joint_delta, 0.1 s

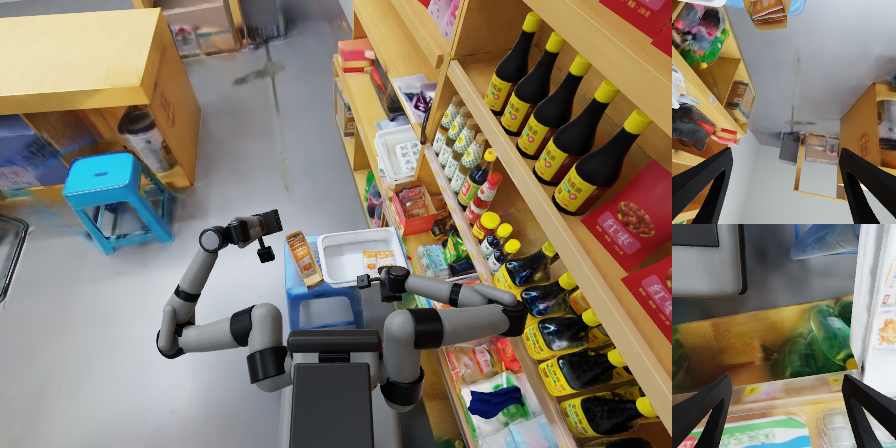R joints -55 72 -77 -142 -10 58 -57, 307 -173 145, 4 -1 -100, 100 5 4, 75. L joints -10 65 32 -142 -17 -47 -91, 435 227 382, 64 -1 -77, -18 97 -16, 75. Camera -197 -15 1306, 56 2 -83, 0 -100 -2

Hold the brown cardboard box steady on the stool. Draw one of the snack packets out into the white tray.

R459455436493414476468459 L475529419479469629486475
